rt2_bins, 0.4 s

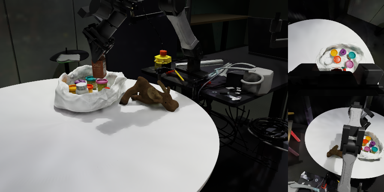R 503 -4 176, 41 -54 -74, -77 -63 4, 40. Camera 918 874 414, -54 -76 -37, -82 58 0

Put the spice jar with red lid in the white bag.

0 125 128 123 128 133 129 255
